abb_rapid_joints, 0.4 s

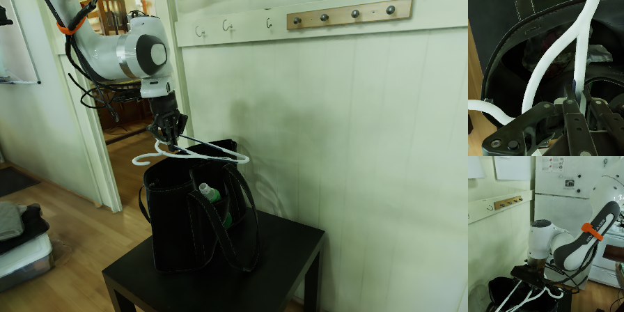R joints 8 30 10 -113 -10 147 121, 603 194 -85, 7 2 -100, 99 -13 6, 10. Camera 84 -424 197, 74 56 -38, 58 -81 -8
MoveAbsJ [7.7,30.1,10.1,-112.9,-10.1,147.1,121.0], vmax, fine, tool0;
g_MoveTo 9.8;

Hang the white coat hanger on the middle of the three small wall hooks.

MoveAbsJ [6.7,28.7,11.1,-113.8,-8.3,145.7,119.0], vmax, fine, tool0;
g_MoveTo 0.2;
